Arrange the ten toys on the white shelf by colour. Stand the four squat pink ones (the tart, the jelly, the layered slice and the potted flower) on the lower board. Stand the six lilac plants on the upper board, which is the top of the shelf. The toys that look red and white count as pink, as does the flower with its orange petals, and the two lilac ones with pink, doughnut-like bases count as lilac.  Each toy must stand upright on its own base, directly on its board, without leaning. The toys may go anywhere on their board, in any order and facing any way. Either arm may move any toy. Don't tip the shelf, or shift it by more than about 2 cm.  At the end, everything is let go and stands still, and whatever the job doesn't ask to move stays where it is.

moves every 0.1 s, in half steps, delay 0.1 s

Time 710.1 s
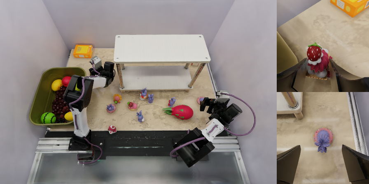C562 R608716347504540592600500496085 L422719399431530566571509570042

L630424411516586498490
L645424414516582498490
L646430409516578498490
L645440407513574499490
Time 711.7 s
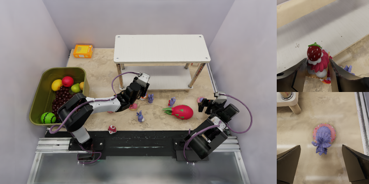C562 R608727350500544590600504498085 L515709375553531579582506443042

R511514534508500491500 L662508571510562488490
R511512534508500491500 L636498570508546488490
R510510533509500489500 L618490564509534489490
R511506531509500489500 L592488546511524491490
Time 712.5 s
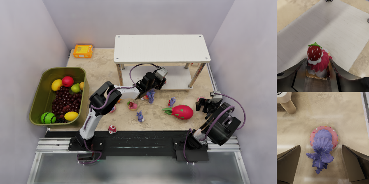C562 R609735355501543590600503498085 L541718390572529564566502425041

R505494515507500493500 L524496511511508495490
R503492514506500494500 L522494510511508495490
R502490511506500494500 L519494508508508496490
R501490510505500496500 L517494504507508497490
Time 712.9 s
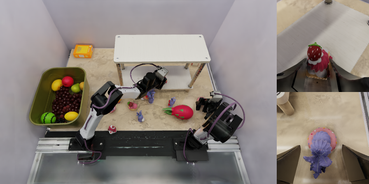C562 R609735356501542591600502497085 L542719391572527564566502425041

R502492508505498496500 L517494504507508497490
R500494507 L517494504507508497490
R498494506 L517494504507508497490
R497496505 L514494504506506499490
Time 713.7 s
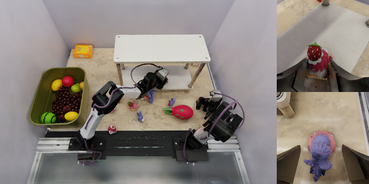C562 R609734357502540592600500498085 L544719391574525562563504423041

L501494503
L501494503
L501494503
L501494503
L499494502
L499494502
L499494502
R498500499500500500460 L499496502500500500539
R497500501500500500460 L499496502500500500539
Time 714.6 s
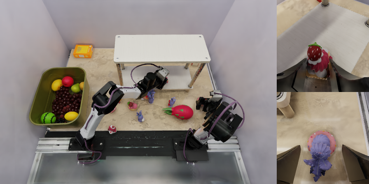C562 R609734357502540592600500498075 L544719391574525562563504423042

R498500499500500500460 L500496500501500498537
R500500500500500500460 L499496502500500500505
R500500500500500500460 L499496502
R498502499499500502461
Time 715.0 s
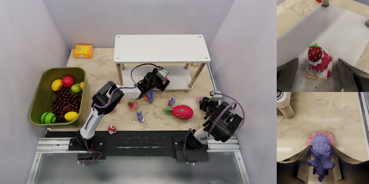C562 R609734357502540592600500498039 L544718391574525562563504423079

R498502499499500502461
R498500499499500502461
R498480499 L482488483
R499460497 L463476469
R498422492 L434460444
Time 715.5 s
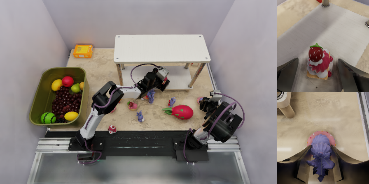C562 R609733356501541591600501498039 L543719391574526562563504423079

R499390490 L414434427
R485360490 L409418409504496498500
R467350485495500504490 L414418398506492499500
R445352485489502509490 L420446382502484504505
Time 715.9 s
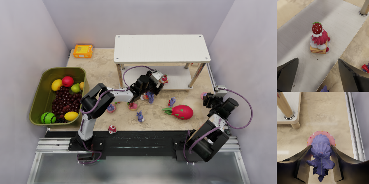C562 R609710357504535594600495498039 L529711379573527562564504423079

R433356485487504513490 L425474371499480509505
R431362485484506513490 L426504362492476512506
R437366483484510513490 L416524366487470513500
R443362484485514512490 L409534373483464511500
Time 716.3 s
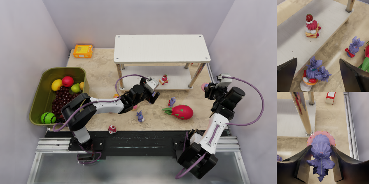C562 R598684358499535594600496502039 L522705358570528566567506426085

R447356486487514508490 L404540377483462508500
R447352494488514507490 L402542380485462505500
R451354501488516504490 L397546384488462504500
R452364526491516503490 L400546398491464503500
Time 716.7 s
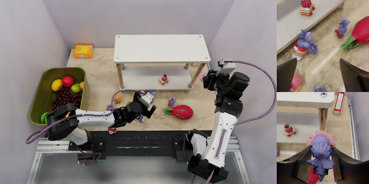C562 R585656357496535594600498505039 L512706336563532570574502433085

R456378548491518503490 L405544411493466503500
R462408587490520501490 L415542437496468502500
R465428618491524499490 L423540454498472503500
R469454645494526498490 L437534480499476504500
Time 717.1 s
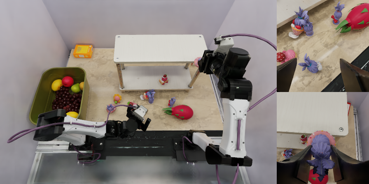C562 R573639370493539592600500507039 L505709322559533574579498438085

R472468659497526498490 L447530496500480507500
R484474655504526498490 L458526506502484508500
R492478653509522497490 L464526507503488509500
R508496630509518497490 L468524505503492509500
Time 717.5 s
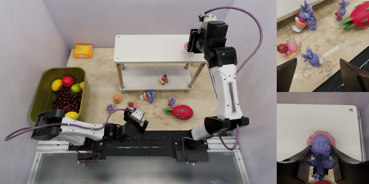C562 R566639395499545589600500501039 L502709321555533577582497443085

R514506613511514498490 L469524503503492509500
R517508576513512499490 L474520502502494508500
R515500553517510499490 L483512501501496506500
R517488533520510499490 L492504502
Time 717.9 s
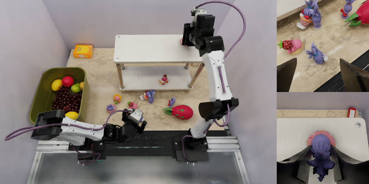C562 R565646408501548588600499499039 L499712321551534579584501445085

R519490522517510499490 L496502499
R519494510511510498490
R519498503508508498490
R521498502507508497490
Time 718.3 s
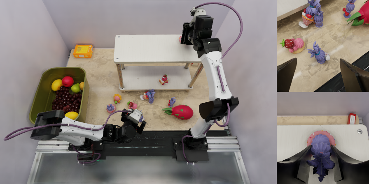C562 R565647411501543590600500499039 L498712321551534579584501446085

R520498499504508498490
R518496498502508497490
R518496498502508497490
R518496498502508497490
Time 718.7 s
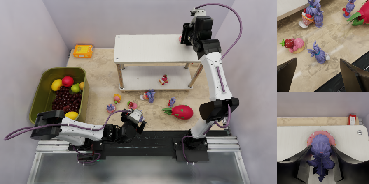C562 R565647411501541591600500499039 L498712321551534579584501446085

R520496499502508497490
R518496498502508497490
R517496497501508498490
R512496496501506498490
R507496497
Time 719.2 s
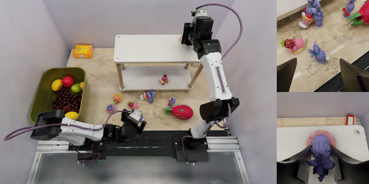C562 R567647411504541591600499496039 L498712321551534579584501446085

R502496497
R499496497
R498496496
R497496498
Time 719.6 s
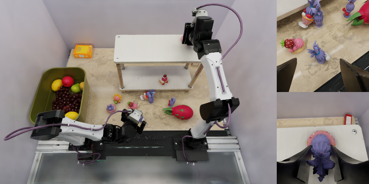C562 R567647411506541591600498495039 L498712321551534579584501446085

R497496498
R497496498
R497496498
R497496498
R497496501
R497498501
R496498502
R496498502
R496498502502498501522
R497498501500498500522
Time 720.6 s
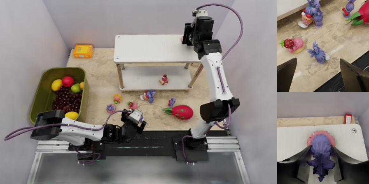C562 R567647411506541591600498495039 L498712321551534579584501445085

R499498502500498500522
R499498502
R497498501
R499496502
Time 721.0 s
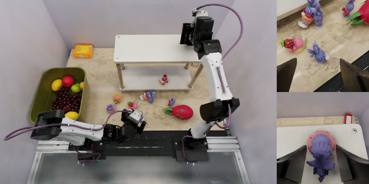C562 R567647411505541591600499495060 L498712321551534579584501445085

hold
R499482468
R499466437
R496454387
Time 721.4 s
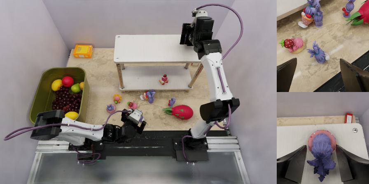C562 R567646409505542590600499495060 L498712321551534579584501445085

R490446348498500499500
R486494328488496500506 L504510505
R482546328477494499506 L506518506
R484622350462494496507 L511534512
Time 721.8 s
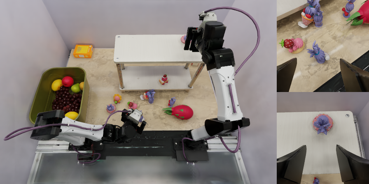C562 R566636383501539592600500499066 L499713321552534579584500445085

R483662374456492495500 L514546514
R479684405455492492500 L516552523
R481690423458492491500 L520548525
R480686436464490493500 L523542527
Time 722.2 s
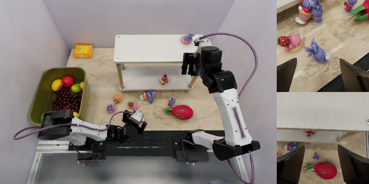C562 R562661363496557582600498506068 L500721323550536579584502445085

R480684446468490493500 L526540527502502494500
R478678457470490495500 L524534525502502494500
R474672464469488496500 L525530524502502494500
R470664476459486497500 L523520520503502492500
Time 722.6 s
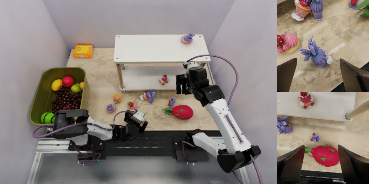C562 R561690352495573568599495512068 L502729327550536579584502446085

R470658480449486497500 L519516518503502495500
R472630488451488499500 L514510514
R475616491453490498500 L511508512
R484576492469492499500 L508504510
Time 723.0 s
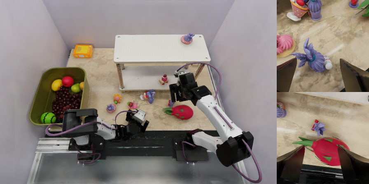C562 R558710349493587548598498518068 L504731328551535578584501445085

R492544494484494499500 L504504508
R496524495491496499500 L503502507
R498520496494498498500 L501502506
R499520494494498498500 L500504507
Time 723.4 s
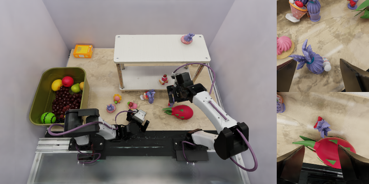C562 R556713349492589544598500519068 L504731328552534578583500445085

R499520494494498498500 L500504507
R500520493492498497500 L501504506
R501516496495498497500 L501502503
R501510498
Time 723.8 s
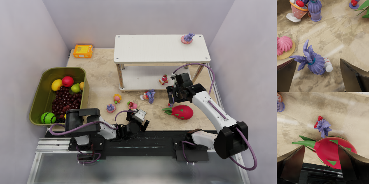C562 R556715348492590542598500520068 L504732329551534579583501445085

R501504498
hold
hold
hold
L503498499499500497460
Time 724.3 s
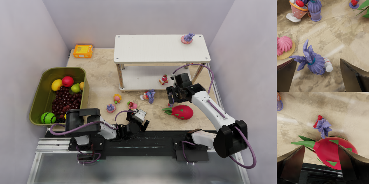C562 R556715348492591542598500520068 L504732329551534579583501445085

L502498501499500497460
L502498501499500497460
L502500501500500500460
L500500500500500500460
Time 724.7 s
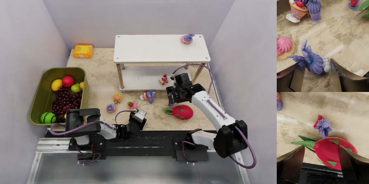C562 R556715348492591542598499520068 L504732329552534578583501445047

L500500500500500500460
hold
L499472497
L498444496
L494394498
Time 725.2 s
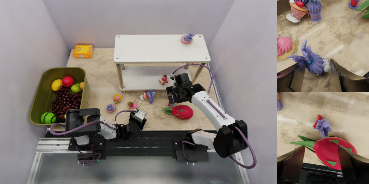C562 R556715348492591542598499520068 L504731329551535578583502445047

L493352503
L489332524
L477340545500500512490
L467362565497502522490
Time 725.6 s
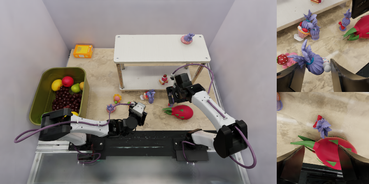C562 R556715348493591542598499520068 L505702333554527580584493446047

L468372567497508527490
L471374565495512526490
L475366563496516521490
L478360562495518518490
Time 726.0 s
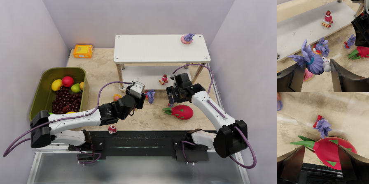C562 R556715348493591542598499520068 L502678347551529581585497448047

L481360562495520516490
L486368565493520517490
L490378566491522518490
R497514505 L495388569491524518490
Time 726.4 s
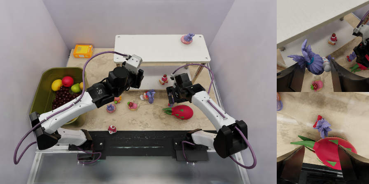C562 R556715348492590542598499520068 L499651362553528580584498446047

R496526509 L499392571490524515490
R493546517 L514422576491524513490
R492558523 L533450581490524512490
R490568529 L552506570490520512490
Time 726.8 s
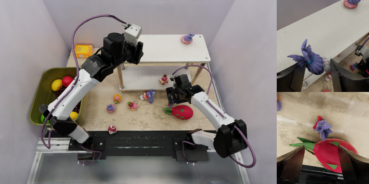C562 R556720349492591542598499520068 L500631379556528578581500441047

R489570531 L563544561490518512490
R489560531 L550568530491514511490
R491552532 L533554512495510504490
R491540528 L516522498501506498490
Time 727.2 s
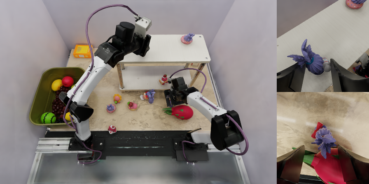C562 R555730351493591540598499520068 L508642389558538572578501437047

R493532524 L509500494506506494490
R495526518 L502488487506504494490
R497524515 L498494484505504496490
R498518511 L498494484
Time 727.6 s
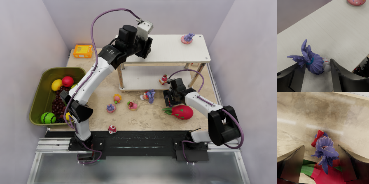C562 R554734353492590542598499520068 L509644391559536573578501437047

R500514507 L498494484
R501510506 L498494484
R501510503 L498494484
R502510501 L497494483
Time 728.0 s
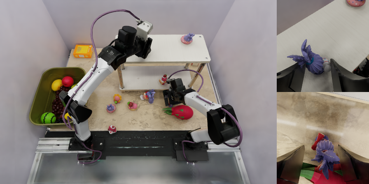C562 R554734354492590543598499520068 L509644391559534573577501437047

R502510501 L497494483
R503510499 L497494486
R502506501 L497494491
L499494494
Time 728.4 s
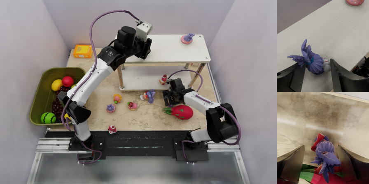C562 R554736354492591542598499520068 L509644390560535572577501436047

L498494496
L499494497
L498494499
L499494502
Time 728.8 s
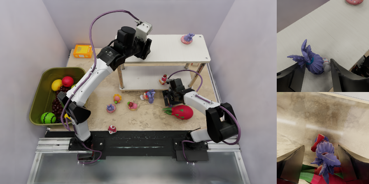C562 R554736354492590542598499520068 L508644389560535572577501436047

L499494502
L499494502
L500494500
L500494500
L500494500
L500494500
R500498500500500500460 L500494500500500500540
R500498500500500500460 L500494500500500500540
R500498500500500500460 L500494500500500500538
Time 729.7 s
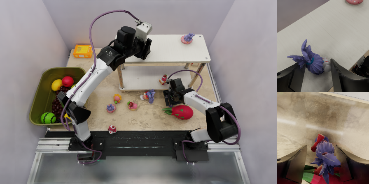C562 R554736354492590542598499520044 L508644389560535572577501436081

R500498500500500500460 L502498501500500500505
R500498500500500500460 L503504502
R500498500500500500460 L503506502
L502506504
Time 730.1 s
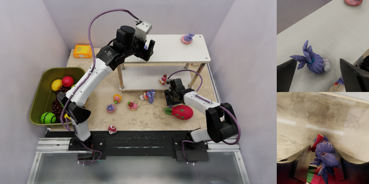C562 R554736354492590542598499520044 L508643389560535572577501436086

R500468500 L486496486
R500436500 L470488466
R489388491500498500490 L446470436
R479352481502494501490 L426454413
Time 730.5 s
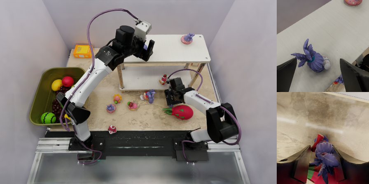C562 R554730355493591541598499520044 L506641386560535572577501436086

R446366433502484501490 L411482398495490504500
R419402387497476498490 L406524395490480508500
R402458344489470495490 L414592405480470513500
R400484336487472494490 L424630423476462515500
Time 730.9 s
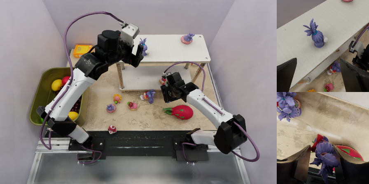C562 R540712344483589543593499538044 L492636368558534574579501438086

R411516360493480496490 L429650444474454514500
R420542378498486496490 L430652454478450512500
R456578428 L429646458484448506500
R485604468503510499490 L428636460489448502500
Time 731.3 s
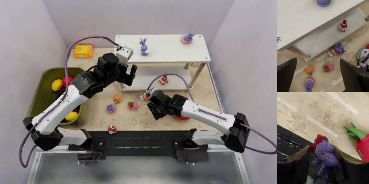C562 R525716321478591534582498557044 L482658356541549577587502451086

R499600504503516502490 L430626464495448497500
R497580519507516504490 L434620466499448494500
R486548522508512510490 L441614470501452496500
R483530522509510511490 L446606474503456495500
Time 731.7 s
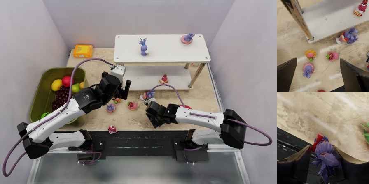C562 R527731320482592534584497554044 L472677347526553581595502468086

R489524517509510508490 L454584482505462496500
R494522513507508504490 L460568488506466494500
R498518511505508503490 L472542498505474496500
R502512508503508502490 L481526504505480496500
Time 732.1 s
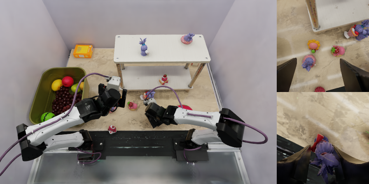C562 R525734321480591536585498553044 L467687343517552584598501479086

R503506507503508502490 L487518508504484501500
R504504505503508499490 L488518507503488502500
R506506506503508499490 L489520505502490504500
R507506504503508499490 L491522503502490504500
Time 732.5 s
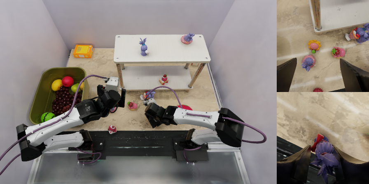C562 R525734321479591536585499552044 L467687344516551585598499482086

R507506504503506499490 L491520503501492503500
R506504502 L493514503501494503500
L498506503
L499504502
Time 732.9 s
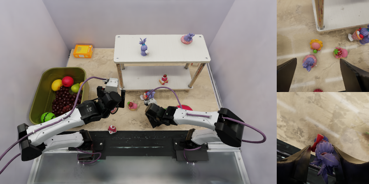C562 R525735322480590538587498550044 L466689344512550586599500486086

hold
hold
hold
R500500500500498500525
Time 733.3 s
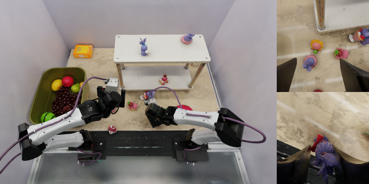C562 R525735322481590538587498550044 L466689344511550586599501487086

R500500500500498500525
R500500500500498500524
hold
hold
